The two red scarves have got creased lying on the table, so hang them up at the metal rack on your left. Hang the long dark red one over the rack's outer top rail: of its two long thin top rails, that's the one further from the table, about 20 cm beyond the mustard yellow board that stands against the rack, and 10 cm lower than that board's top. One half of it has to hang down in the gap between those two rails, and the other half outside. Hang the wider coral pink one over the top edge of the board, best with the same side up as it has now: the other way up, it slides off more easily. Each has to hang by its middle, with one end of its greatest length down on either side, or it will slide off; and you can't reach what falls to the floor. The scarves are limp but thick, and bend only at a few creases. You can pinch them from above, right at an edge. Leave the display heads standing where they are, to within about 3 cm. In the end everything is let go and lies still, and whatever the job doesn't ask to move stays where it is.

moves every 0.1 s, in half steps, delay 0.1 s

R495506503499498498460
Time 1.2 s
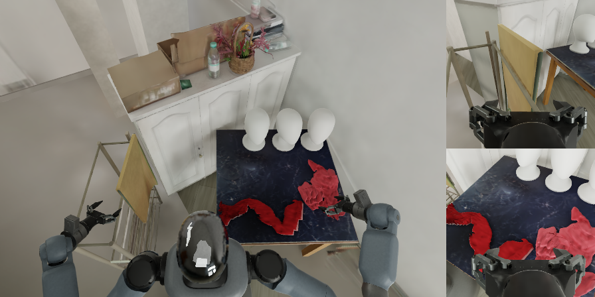C557 R635780357469582549586502551103e626730237 L379779347527557578595500468104e392752205

R488512506499494498460
R471526513496488497460
R462538517495484496460e509468522
R446552521495478494466e514466531
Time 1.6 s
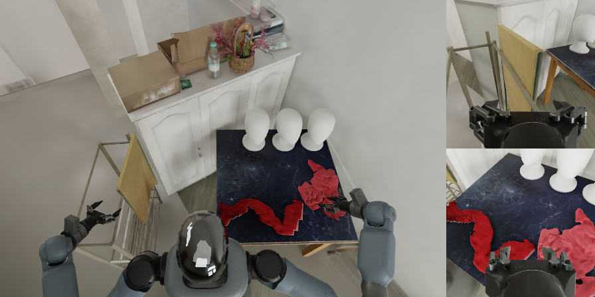C557 R629786360467583545581501559043e628728241 L379779347527557578595500468104e392752205

R436562520491474491478
R425568521492472493492
R422568520493472495500
R422570515493474495500
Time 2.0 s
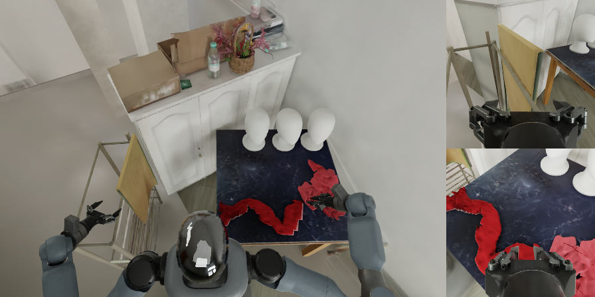C557 R617797364464587535570500571028e631725249 L379779347527557578595500468104e392752205

R421568516495476494500
R420568514495476496500
R417568514495476496500
R420566510495478496500
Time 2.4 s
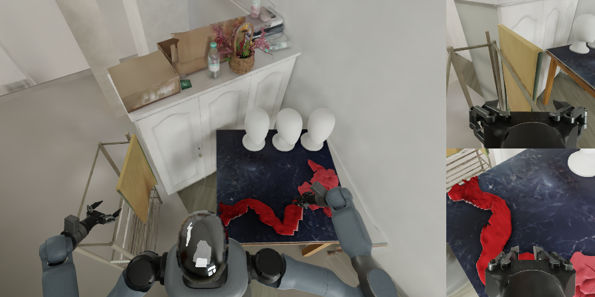C557 R601810368463589526557500582028e634726260 L379779347527557578595500468104e392752205

R420562507495478496500e508514559
R434552503496480497500
R444538504499484498500
R463526503501490497500
